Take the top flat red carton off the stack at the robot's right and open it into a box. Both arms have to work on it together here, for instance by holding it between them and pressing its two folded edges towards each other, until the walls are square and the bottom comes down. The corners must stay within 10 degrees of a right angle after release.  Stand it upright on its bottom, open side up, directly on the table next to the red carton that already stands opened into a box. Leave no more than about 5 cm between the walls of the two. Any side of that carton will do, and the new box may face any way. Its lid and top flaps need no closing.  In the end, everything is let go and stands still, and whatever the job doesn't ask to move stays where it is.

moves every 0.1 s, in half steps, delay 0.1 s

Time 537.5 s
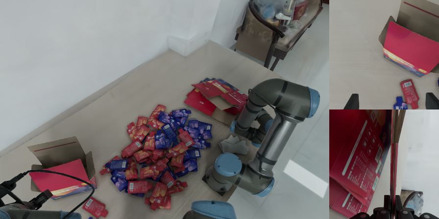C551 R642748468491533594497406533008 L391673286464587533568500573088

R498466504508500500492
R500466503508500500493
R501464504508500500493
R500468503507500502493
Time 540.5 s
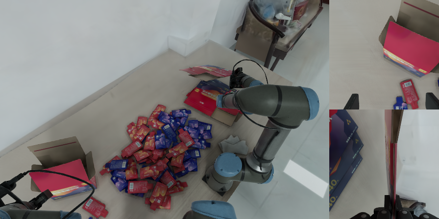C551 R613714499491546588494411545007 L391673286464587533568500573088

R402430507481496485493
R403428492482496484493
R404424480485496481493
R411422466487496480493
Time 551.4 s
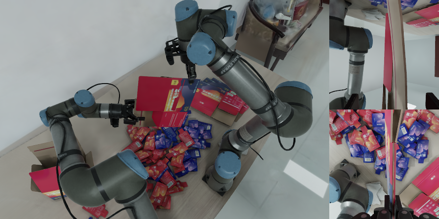C551 R529648408514599501491500600007 L477696403598517510490503599088

hold
hold
hold
L501500501500502500460
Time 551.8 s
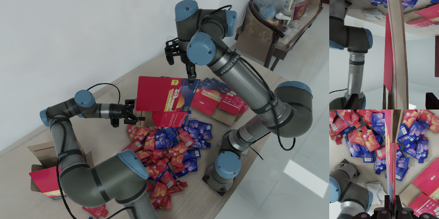C551 R529648408514599501491500600007 L477696403598517510490503599088

L500500500500502500460
L500500500500500500460
L500502500500500500460
L499500501500500500460
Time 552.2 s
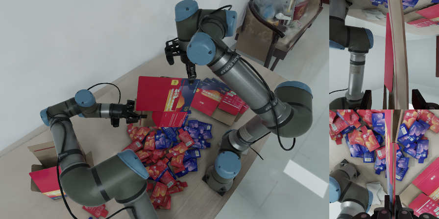C551 R529648408514599501491500600007 L477696403598517509490503599052

L499498501500500500460
L500502500500500500463
L500502500500500500479
L500498500500500500492
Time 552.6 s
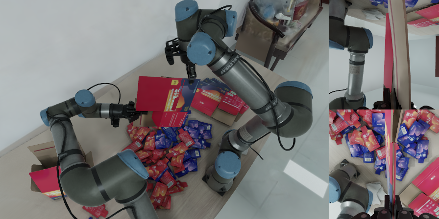C551 R529648408514599501491500600007 L477696404598517509490503599006

hold
hold
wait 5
R494508500500500506493 L489496500500500506497
R492514500500500511493 L476494498500500511497
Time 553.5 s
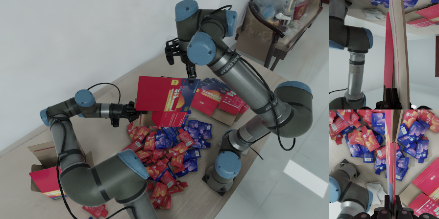C551 R529648408514599501491500600007 L477696404598517509490503599003

R489520500500500514493 L469492496498500515497
R490520498500500514493 L469492496498502515497
R490518498500500514493 L473492498500502514497
R490518498500500514493 L470490498501502513497
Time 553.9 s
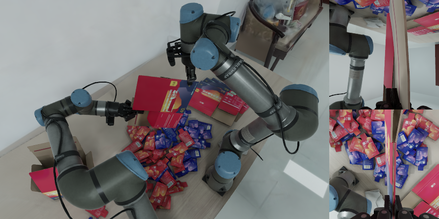C551 R528652408506600501491500600007 L472695403596526509490504599003

R487520498500500514493 L470492498500500514497
R487522498500500514493 L468492497500500514497
R487522498500500514493 L469492496500500514497
R487520498498500513493 L473492498501500513497
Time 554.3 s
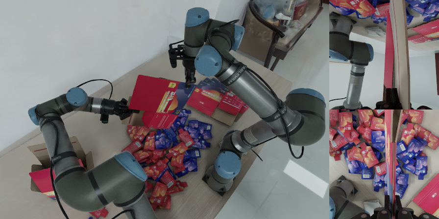C551 R526655407497600501491499600007 L466694403594534508490503599003

R487520498498502513493 L470492498500500514497
R485522498498502513493 L470490498500500514497
R483524499498500515493 L468490497498500515497
R483524499498500515493 L468490497500500514497
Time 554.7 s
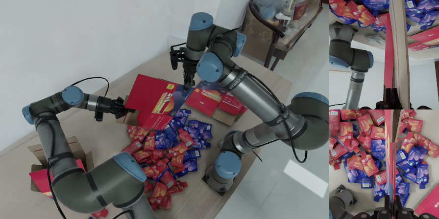C551 R523659407489599500492499600007 L461692402591542508490503599003

R485522498500500514493 L472492499500500514497
R483522497500500514493 L472492499500502514497
R482524498500500514493 L470492498500502514497
R479526498500500514493 L468492497500500514497
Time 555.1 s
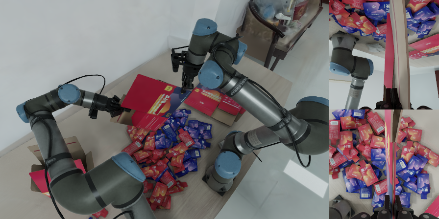C551 R520663407480598499492499600007 L455691402586550508490502599003

R479526498500500514493 L469494499500500514497
R482522498498500513493 L472494499498500513497
R480522497498500513493 L473492498500500514497
R479524498498500513493 L473496498498500513497
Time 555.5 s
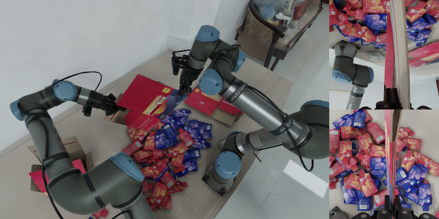C551 R517668407471596499492499600007 L450689402582557507490502599003

R476524498500500514493 L470494498500500514497
R476524498500500514493 L472492499500502514497
R476524498500500514493 L472496499498500513497
R485516498498500510493 L482496501500500508497
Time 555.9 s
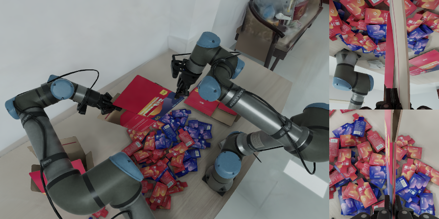C551 R513672406464593499492498600007 L444688401576564507490501600003

R483514497498500510493 L482498501498500507497
R480516497498500510493 L480498499500500508497
R475524496500500514493 L472496499498500513497
R476524498498500513493 L473496498500500511497
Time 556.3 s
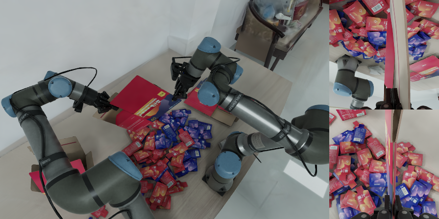C551 R510676406458591498492499600007 L440687401573568507490501599003

R476522498500500514493 L475492499498502513497
R479518498498500510493 L479496501498502510497
R479518498501500510493 L479498501498500510497
R477518496500500508493 L477498499501500510497
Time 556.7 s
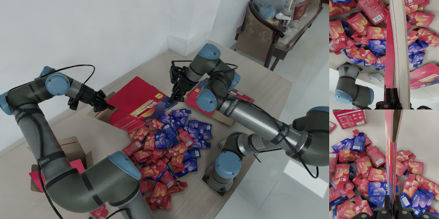C551 R506680406451587498493498600007 L436685401567574506490501600003

R473522498500500511493 L475498499500500511497
R473520498498500513493 L475494499500500511497
R476520498500500511493 L477494499498500510497
R477518496498500510493 L480498499500500508497
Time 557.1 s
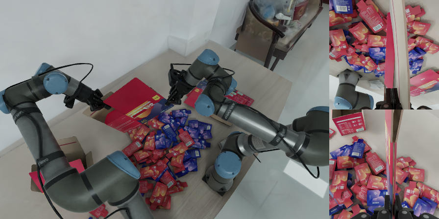C551 R502683405445584498493498600007 L431684401562578506490500600003

R483514497498500507493 L483498499498500507497
R483512497498500507493 L486500500498500507497
R485510498501500507493 L486498500498500507497
R485512498500500506493 L486502500500500506497
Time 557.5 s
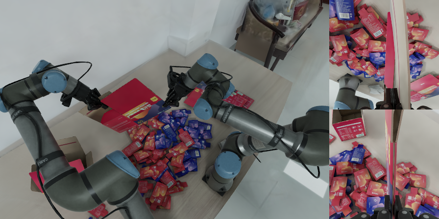C551 R499686405441581497493498600007 L428683400558581505490500600003

R485510498500500506493 L487500501500500506497
R486508500500500506493 L489500500
R487508498 L490500501500502506497
R490508498498500504493 L492502500
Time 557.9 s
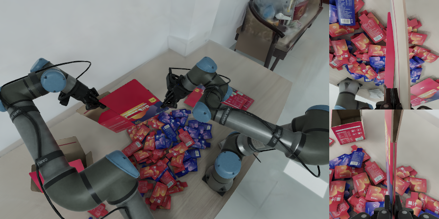C551 R496688405438579498493498600007 L426683400555583505490500600003

R490506498 L492502500498500504497
R490506498498500504493 L493502501
R492504500 L493502501500500503497
R493506498501500504493 L493502501
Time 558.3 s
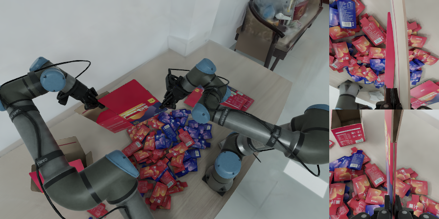C551 R495689405437577497494498600007 L424682400554584505490500600003

R493504498 L494502500500500503497
R493504498 L494500500
R493502498499500501493 L494502500
R494504500 L496500501500502503497
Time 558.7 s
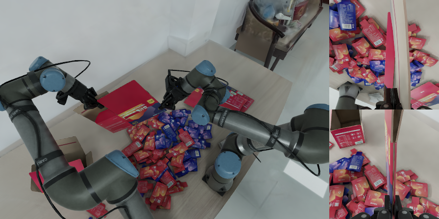C551 R494690405436577498494498600007 L423682400553585505490500600003

R494504500500500503493 L497502500
R494504500 L496502501
R494502500500500503493 L497504500
R494502500 L496502501499500501497
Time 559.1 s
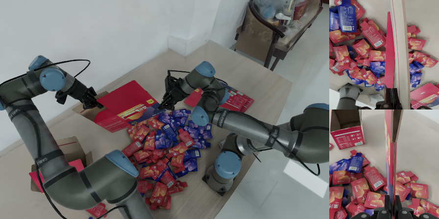C551 R493691405435576498494498600007 L423682400552586505491500600003

R496502498 L496504501
R496502498500500503493 L496502501500500503497
R496504498 L497504500
R494504500 L494502500
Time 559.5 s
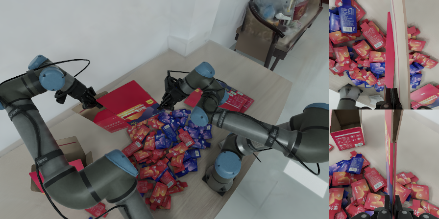C551 R492691405434575497494498600007 L422682400551586505491500600003

R496500498
hold
hold
hold
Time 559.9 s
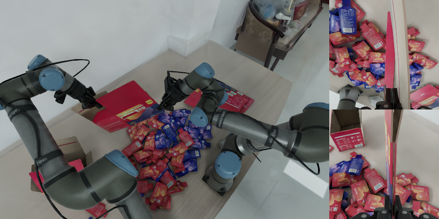C551 R491691404434575497494498600007 L421682400550586505491500600003

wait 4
R500500500499500501540
R500500500499500501540
R500500500500500500540
R501502501501500499540
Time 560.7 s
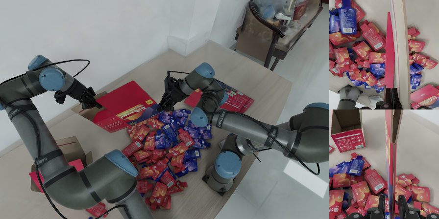C551 R491691404433574497494499600027 L421682400550586505491500600003

R501502501500500500540
R499498501500500503538
R500500500500500500525
R500502500500500500512
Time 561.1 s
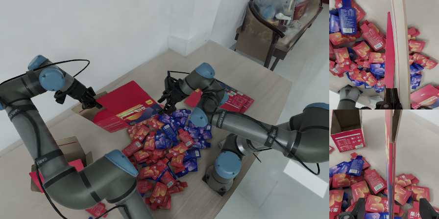C551 R491691404433574497494498600079 L421682400550586505491500600003

hold
hold
hold
hold
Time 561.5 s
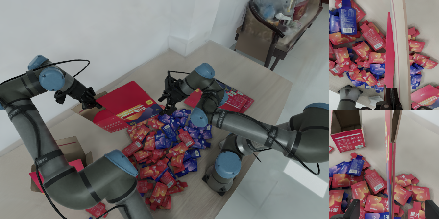C551 R491691404433574497494498600085 L421682400550586505491500600003

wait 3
R489500502 L491506503498500507497
R476500506500498503500 L481512506498500513497
R467500509 L474518510498500515497
R470500509 L477516511498500513497
R470500509498500504500 L478516509498500513497
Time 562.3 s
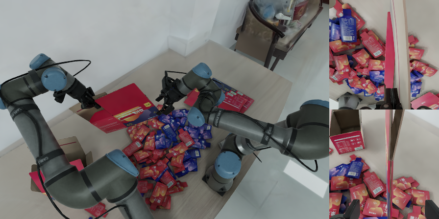C551 R487692405432573496493499600085 L418684401544590504491500600003

R469500507 L478516509498500513497
R467500506500500506500 L476516509500500514497
R467500506 L476514509501500513497
R477500505 L484510507500498508497
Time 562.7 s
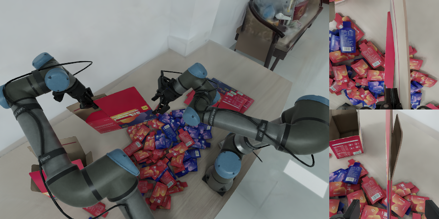C551 R482692407430572496493499600085 L414688403537593503491500600003

R477500505499498501500 L486506505500498508497
R474498505 L486508505498500510497
R467498506498498504500 L479514506500500511497
R467500506 L480512508500500511497
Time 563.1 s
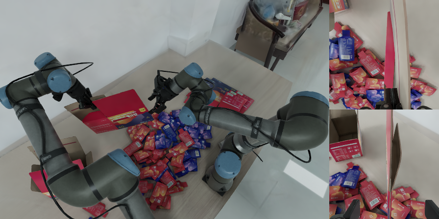C551 R477693408430571495492499600085 L411690404531595503491500600003

R470500506498500504500 L481512506498500510497
R469500505 L483508508498500510497
R469498505498500504500 L483512508498500510497
R466498505 L480512508500500511497
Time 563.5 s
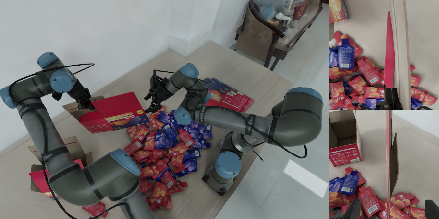C551 R472693409428570495492500600085 L407692405525597502491500600003

R467498506 L481512506500500511497
R466500505500498503500 L481510506500500508497
R476500503 L489506505500500506497
R474500502 L487506504500500508497
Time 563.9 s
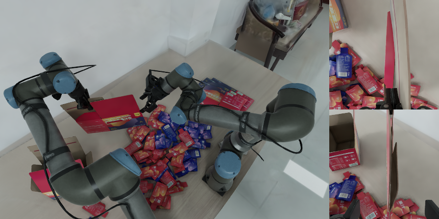C551 R466693410427568494492500600085 L404694407519598501491500600003

R473498503500500503500 L486510505500500508497
R466498505 L483510505498500510497
R469498505 L484506507500500508497
R470498503500500503500 L484508507500500508497
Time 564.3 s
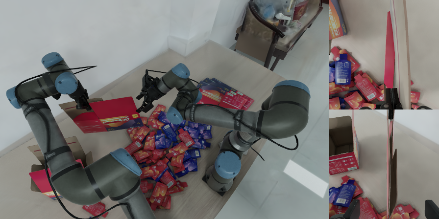C551 R461694411426567494492500600085 L401696408513599501491500600003

R473500503 L487510507500498508497
R477500502 L490504504500498506497
R479498501500498503500 L493504504500500506497
R480498502 L491500503
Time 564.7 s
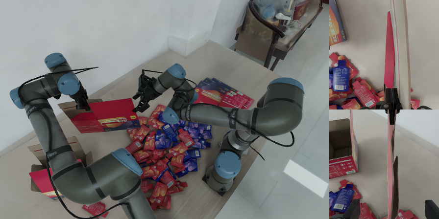C551 R457694411426567494491500600085 L399698409509600501490500600003

R480498502 L490504504500500506497
R483498502 L491504503
R484498504 L491506503500500506497
R486498502 L494504503
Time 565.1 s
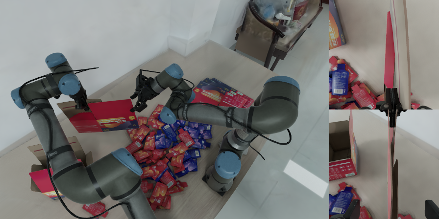C551 R453694412425566493491500600085 L397699409506600500491500600003

R487498501 L494504503
R489498500499500501500 L496498501500500503497
R490498501 L496502501
R490498501 L496502501500500503497
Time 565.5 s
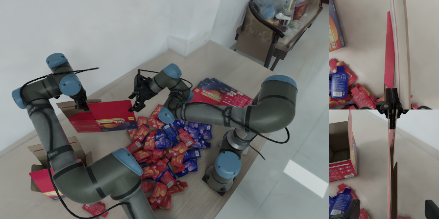C551 R451694412425566493491500600085 L396699409504600500491500600003

R490498501 L497502503
R490498501 L496502501500500503497
R493498501
R493498501 L497500500
